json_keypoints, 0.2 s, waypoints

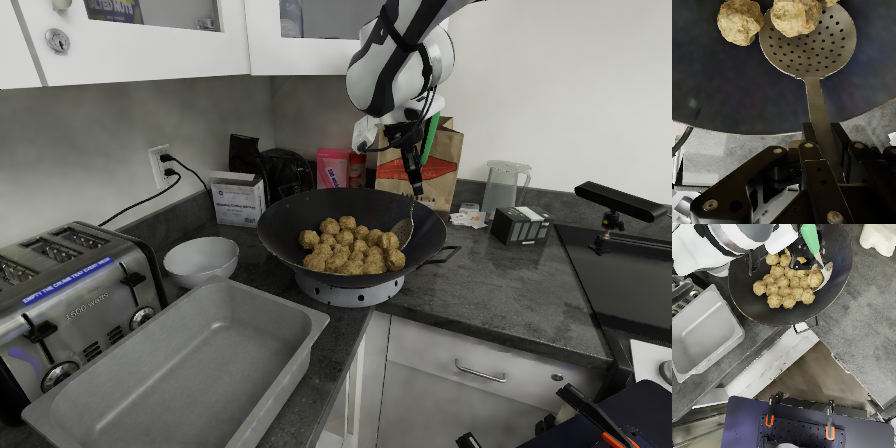R 591 -112 229, -6 -34 -94, 84 -52 13, 18. Camera 47 362 492, 80 -39 -46, -44 -90 1
{"arm": {"points": [598.4, -71.8, 341.7, 575.1, -102.5, 226.5, 606.9, -122.0, 231.4]}}

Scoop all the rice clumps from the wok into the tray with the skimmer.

{"arm": {"points": [607.6, -94.9, 348.9, 589.6, -115.7, 231.6, 606.7, -126.0, 232.6]}}
